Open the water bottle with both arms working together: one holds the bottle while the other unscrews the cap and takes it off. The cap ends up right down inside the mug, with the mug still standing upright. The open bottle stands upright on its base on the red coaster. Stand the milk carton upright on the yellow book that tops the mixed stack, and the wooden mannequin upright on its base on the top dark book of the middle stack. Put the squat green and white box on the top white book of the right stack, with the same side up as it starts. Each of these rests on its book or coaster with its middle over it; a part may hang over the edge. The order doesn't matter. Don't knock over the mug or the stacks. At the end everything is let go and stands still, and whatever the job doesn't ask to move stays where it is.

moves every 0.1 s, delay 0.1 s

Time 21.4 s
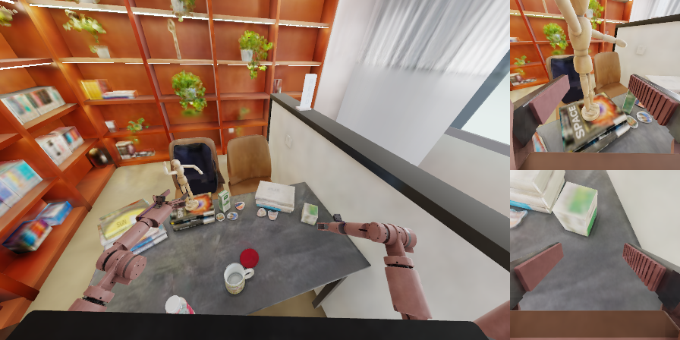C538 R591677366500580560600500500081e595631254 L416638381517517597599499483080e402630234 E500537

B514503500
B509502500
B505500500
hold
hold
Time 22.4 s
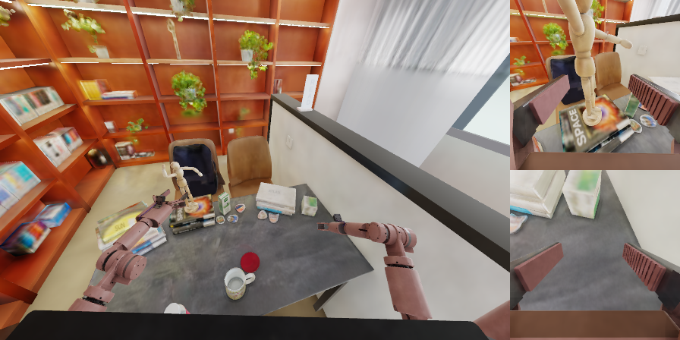C538 R597675370500580560600500500081e599628260 L422636385517517597599499483080e409627238 E500537

R495497514502504500500
R491493529505508500500
R480489538507510500500
R473487542507511499500
R476493537506508499500
R483500531504505500500
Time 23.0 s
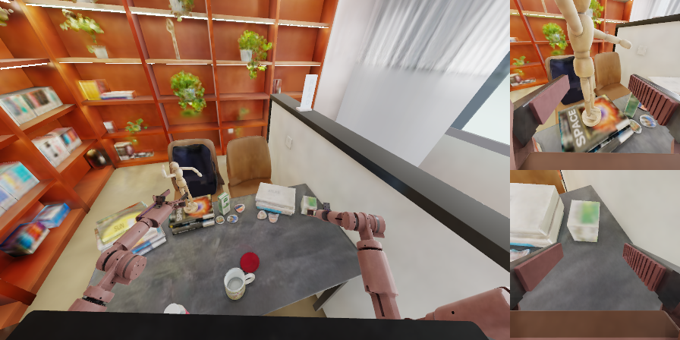C538 R589670388512573567599499483081e587624268 L422636385517517597599499483080e409627238 E500537

R494507523502503500500
R500513516
R501509508
R501502502
hold
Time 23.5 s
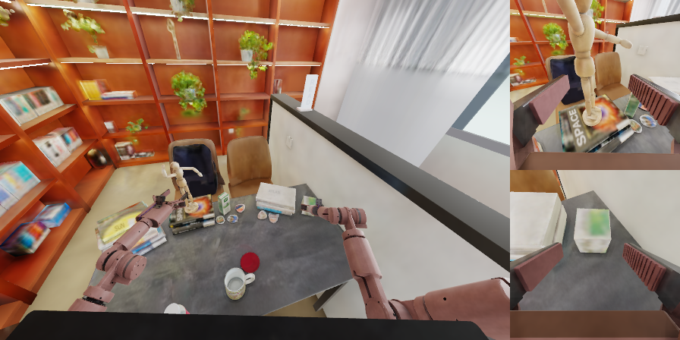C538 R587675397515572568598499479081e583620276 L422636385517517597599499483080e409627238 E500537

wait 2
R501508512
R503516523500501500500
R504517522
R503515518
R502508509
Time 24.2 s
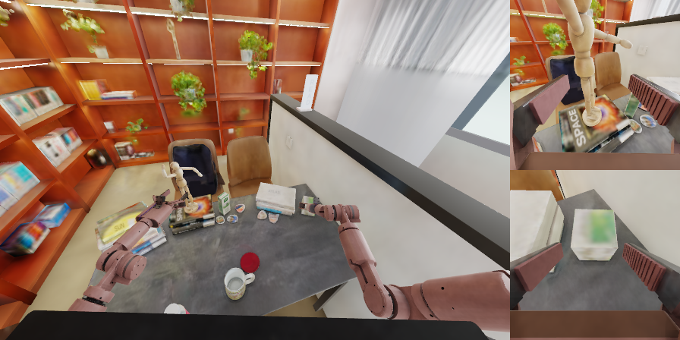C538 R588682406515571568598500479081e584618282 L422636385517517597599499483080e409627238 E500537

R500503501
hold
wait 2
R501502501
R502504501
R502505503
